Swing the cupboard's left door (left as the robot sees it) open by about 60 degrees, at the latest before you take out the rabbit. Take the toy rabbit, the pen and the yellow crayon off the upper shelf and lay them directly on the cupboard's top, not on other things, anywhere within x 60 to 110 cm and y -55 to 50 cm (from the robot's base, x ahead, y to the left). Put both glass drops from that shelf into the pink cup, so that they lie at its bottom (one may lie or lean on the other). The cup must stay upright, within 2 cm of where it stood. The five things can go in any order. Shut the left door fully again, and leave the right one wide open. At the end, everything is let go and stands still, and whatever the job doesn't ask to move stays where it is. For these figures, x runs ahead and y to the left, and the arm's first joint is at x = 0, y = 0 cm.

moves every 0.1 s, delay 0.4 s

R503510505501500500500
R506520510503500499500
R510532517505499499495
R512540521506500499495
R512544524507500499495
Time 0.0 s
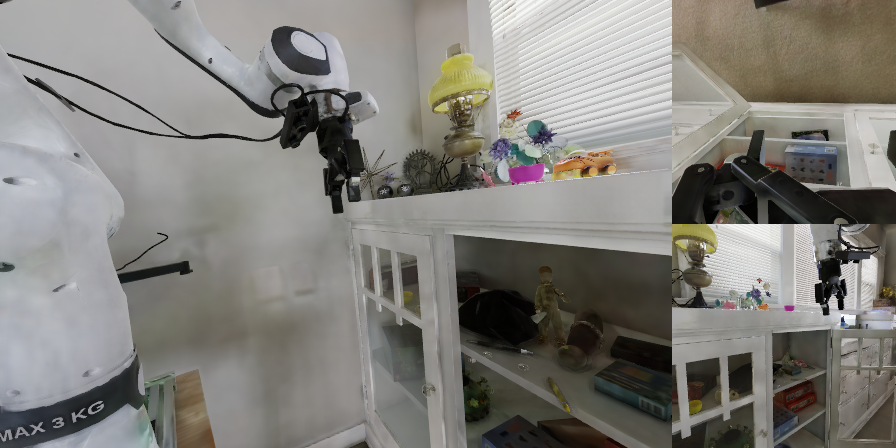C503 R506501374504597478467522592089e408410320

R512546526507501500500
R512545528508501500500
R512545528508501499500
R509532522506501500500
R508532522506501500493
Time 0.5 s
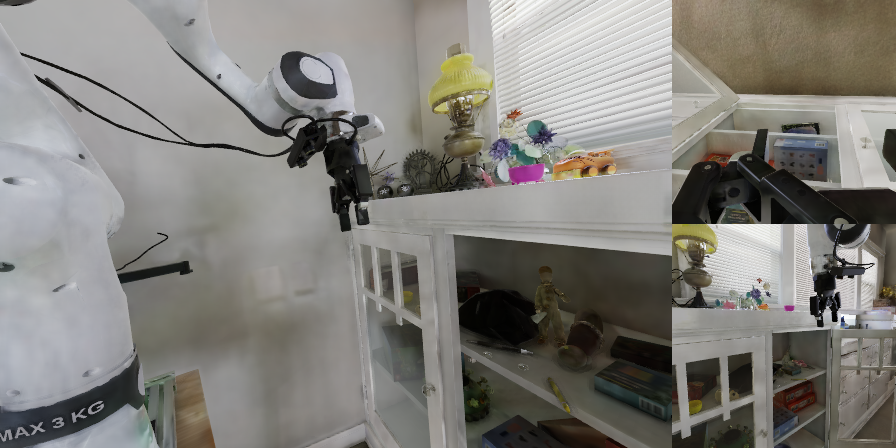C503 R510513379506598482466519592084e413409323

R509533524507501499493
R511538527508501499500
R507531521506501499500
R508533522506501500500
R509535524507501499500
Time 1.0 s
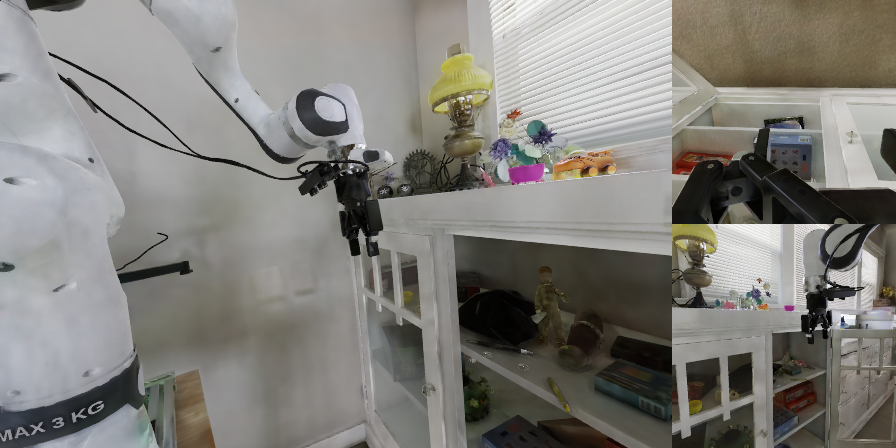C503 R514527386507599489465513593079e423408328

R511539526507501499500
R508531521506501500500
R509533522506501500494
R512534524506501499494
R515538527507501499500
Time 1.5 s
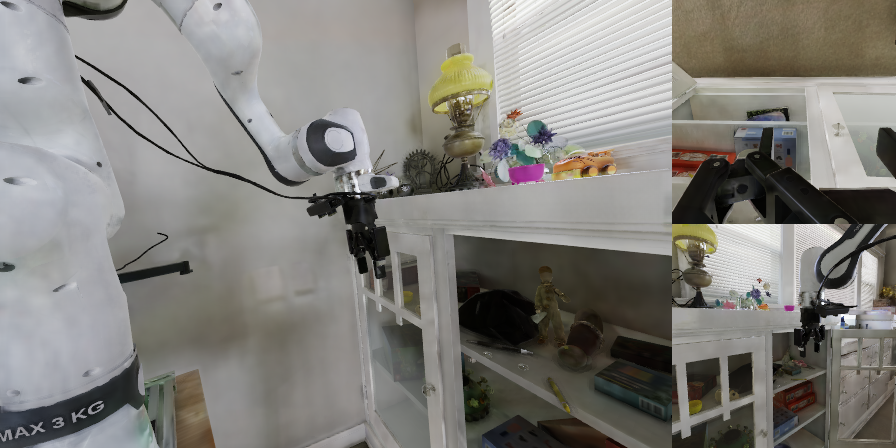C503 R517539392509600496464507593077e433410333

R513530522506501499500
R515533523506501499500
R517535524506501498500
R519539525506501498500
R516531520504501498500
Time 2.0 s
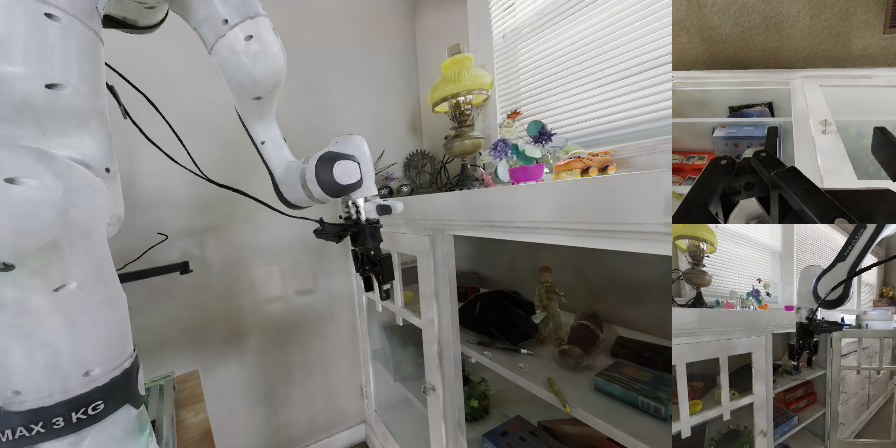C503 R520552398510599502464501593071e444413339

R518534520504501498495
R520536520505501497495
R522540522505500496500
R519533517504500497500
R520535517504500496500
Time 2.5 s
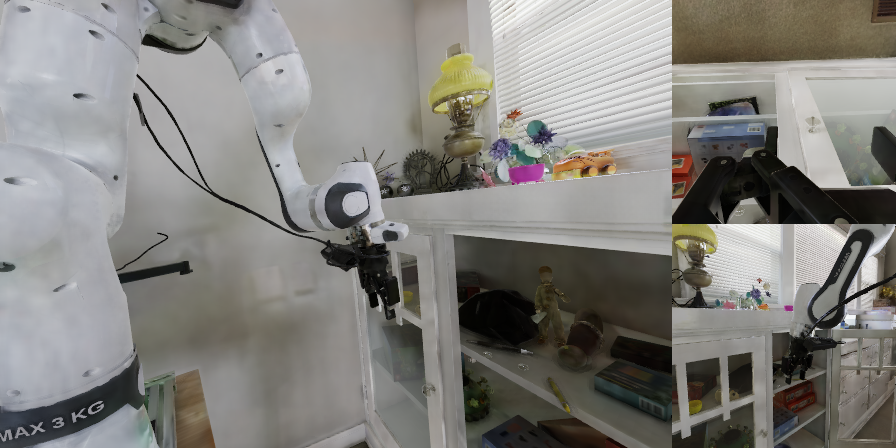C503 R523565405511599509464496593070e456419346

R522537519504500496500
R523541520504500495500
R519532517503501496500
R520535517504501496500
R522537518504500495500
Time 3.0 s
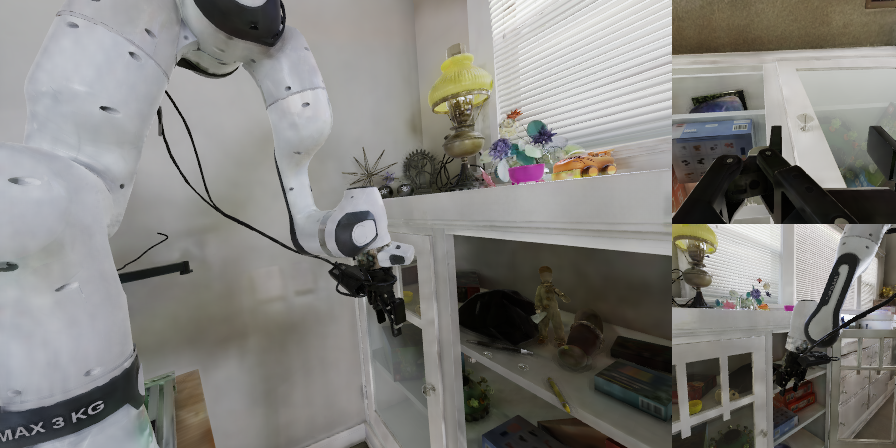C503 R527577410513598514464491593065e466427352

R525541519505500494500
R521533515503500495500
R521536516503500495495
R523537517504500494495
R526541518504500494500
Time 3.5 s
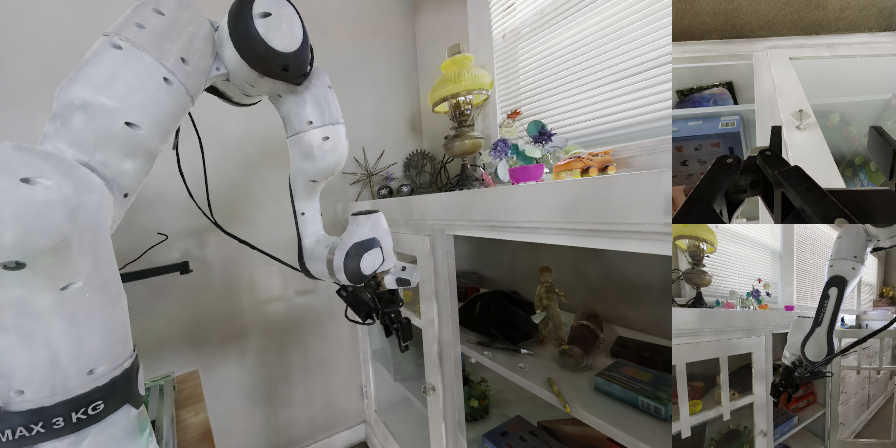C503 R532589415517597519464488593065e474438358

R522533515503500495500
R522534514503501494500
R522532514503501494500
R522530514503501494500
R521528513503501494500
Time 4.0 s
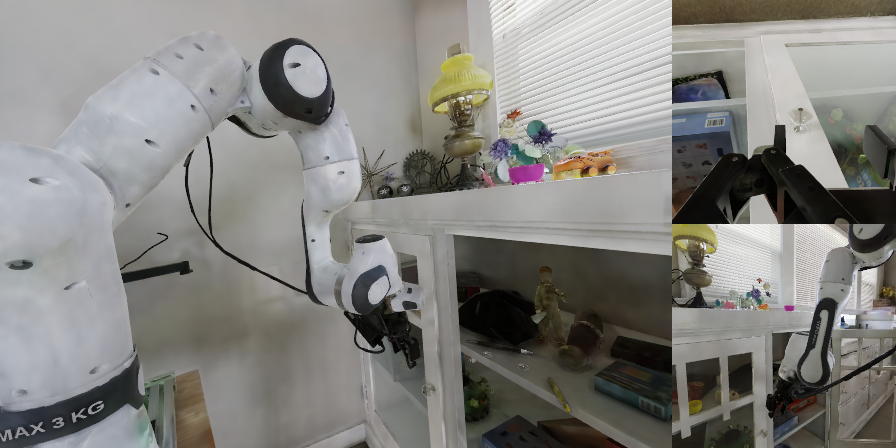C503 R537601418521595522463486592060e480450364

R518522511503501495500
R517518509502501495500
R515514508502501496500
R515512508502501496500
R513510507502501496500
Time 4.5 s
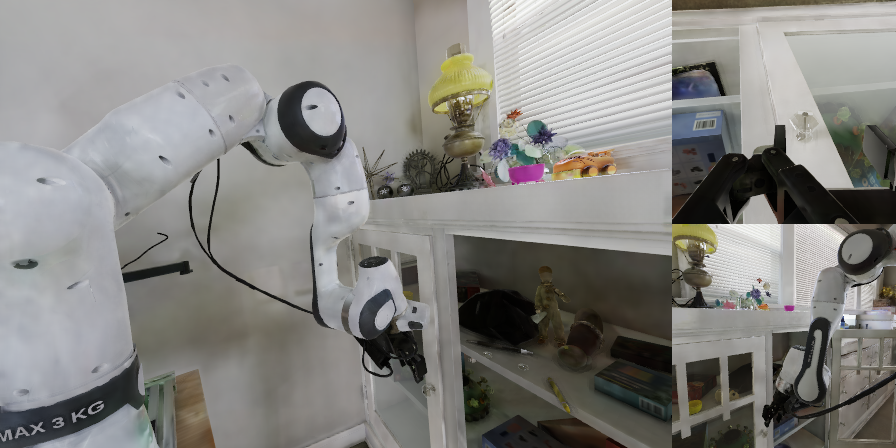C503 R542614422525593525463485592060e484463369

R513509507502501496500
R512509506501501496500
R512509506501501497500
R511507505501501497500
R510504505501501497500
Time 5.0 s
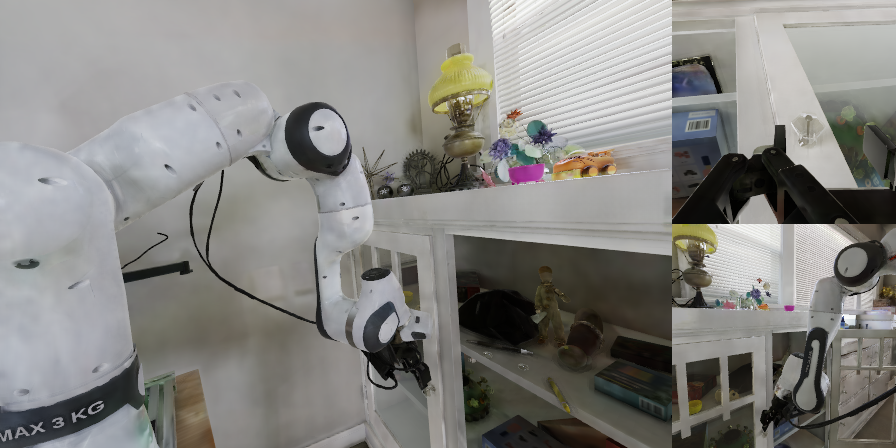C503 R544619423527592527463484591060e486470370

R508502504501501497500
R508500503
R507499503
R507499503
R505499502
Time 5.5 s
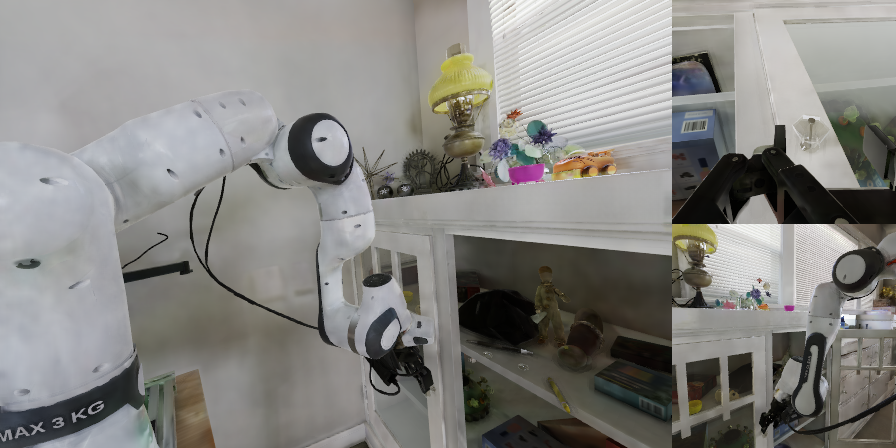C503 R546622424528592527462484591060e486473371

R503500501
hold
hold
hold
hold
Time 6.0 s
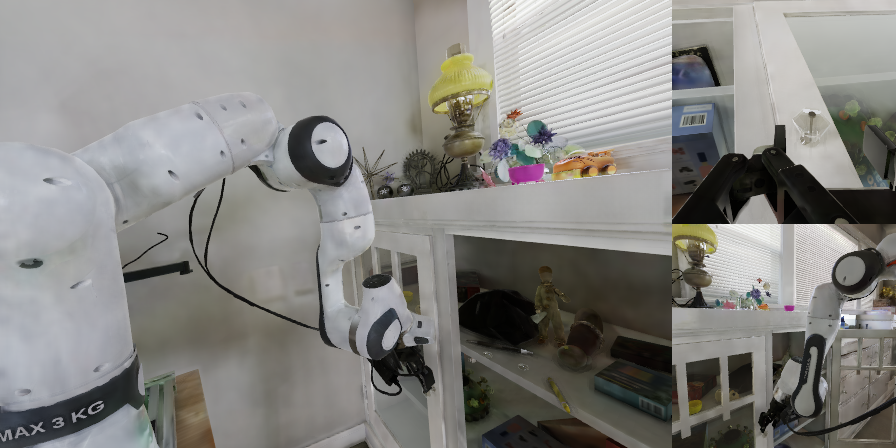C503 R547622425530591528462485591060e486474372

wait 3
R503507502
R507515503
R511524506
R513531507500501501500
R512530507
R511527506
R508519505
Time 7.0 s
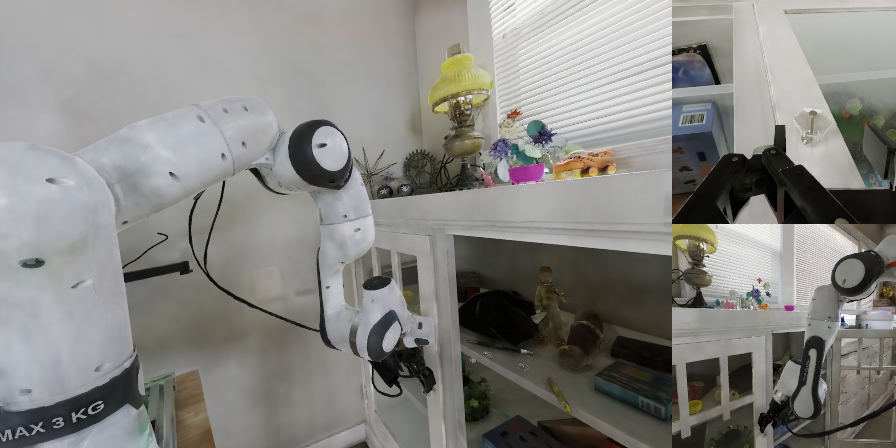C503 R548623426531591528463485591060e486477372

R506511503
R504506502499500502460
R502503501499500502460
R501502500499500502460
R500502499499500502460
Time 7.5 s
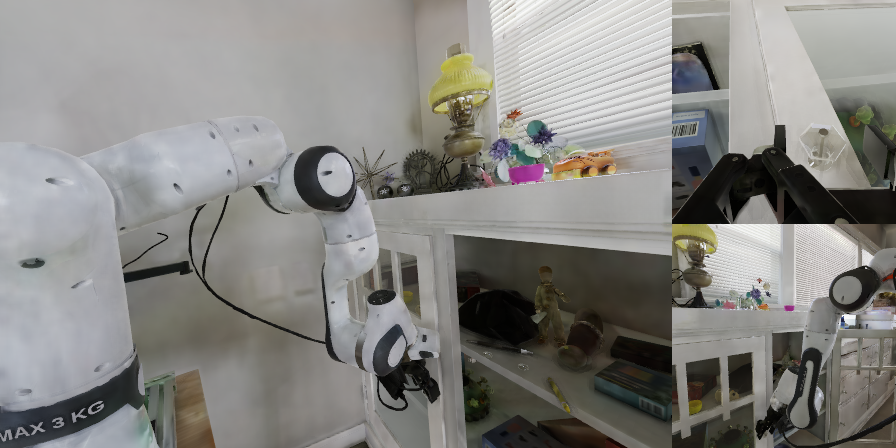C503 R551632428532590528463484592060e487486373

R500502499499500502463
R499501500500500502465
R499501500500500502465
R499501500500500502465
R498501499
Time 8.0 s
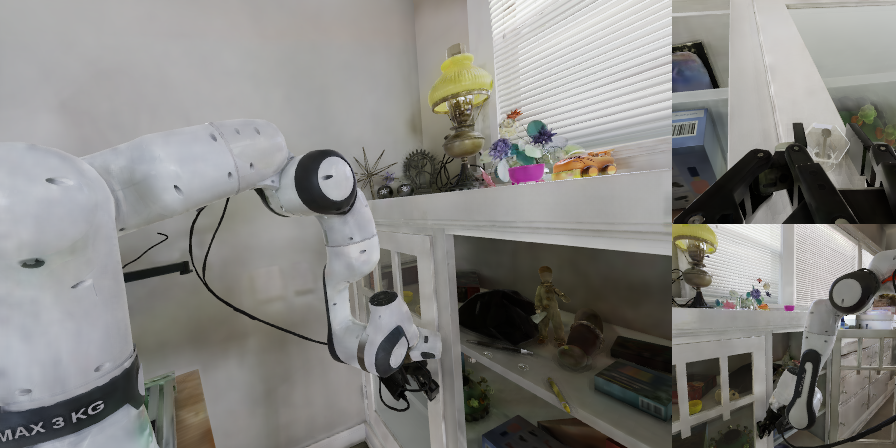C503 R552632428532590528463485592035e487487373

R498501499
R498501499
R498501499
R488501496500503501490
R478501494500505501490
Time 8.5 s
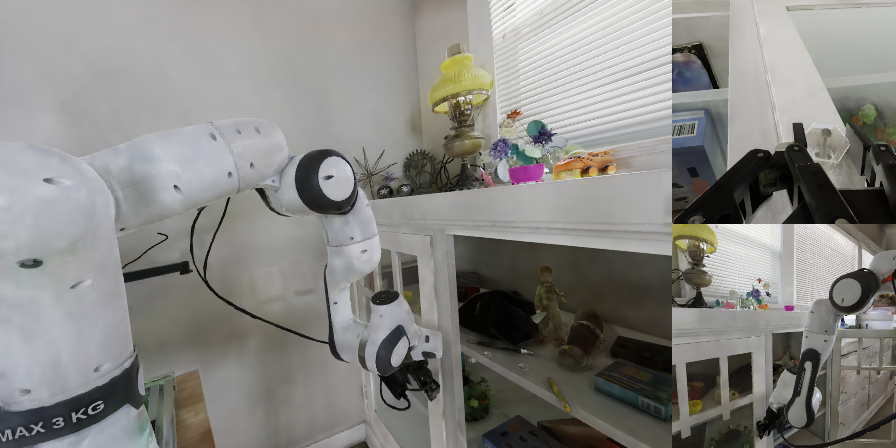C503 R553632428531591528463485592035e487487373

R463501490500509501490
R450501487500512501490
R449501487499511501490
R444501488499512501490
R441501489499512501490
R447501491499511500490
R444501493500511500490
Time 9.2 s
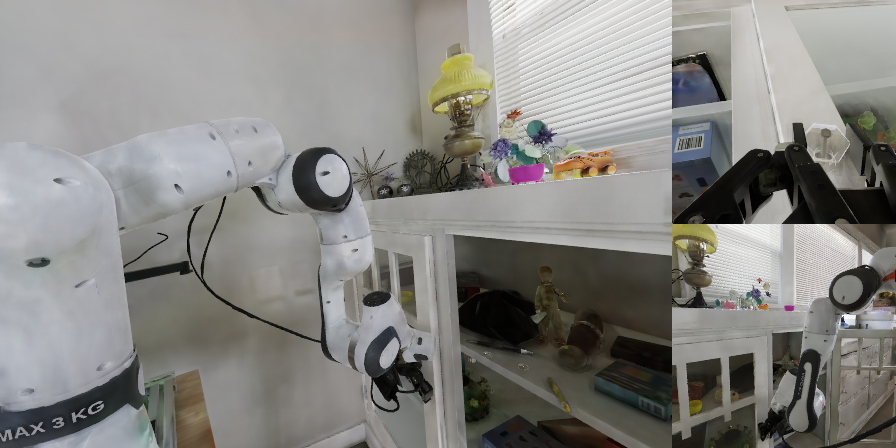C503 R547632426533591526469484594036e484485376

R443501494500511500490
R449500496500510500490
R449500497500510500490
R451500499500509500490
R455500500500508500490
